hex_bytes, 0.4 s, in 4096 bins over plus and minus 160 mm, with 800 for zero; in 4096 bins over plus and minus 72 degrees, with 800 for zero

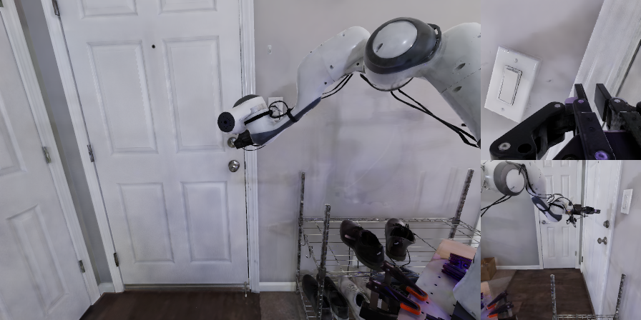R 54 71 984, 31 8 95, -91 31 28, 15. Camera 499, -1 26 97, 100 4 0

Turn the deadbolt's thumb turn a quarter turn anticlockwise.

A16C3170F70E74D6E8A85
